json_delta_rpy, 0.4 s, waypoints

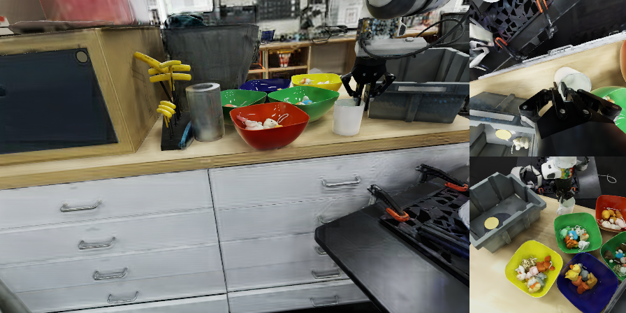R 366 -6 78, 1 0 -100, 59 81 1, 16. Camera -97 579 312, 81 -33 -48, -41 -91 -8

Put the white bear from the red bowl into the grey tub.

{"arm": {"position": {"x": -2.8, "y": -0.3, "z": 18.8}, "rotation": {"roll": 0.0, "pitch": 0.4, "yaw": 0.1}, "grip": 0.36}}
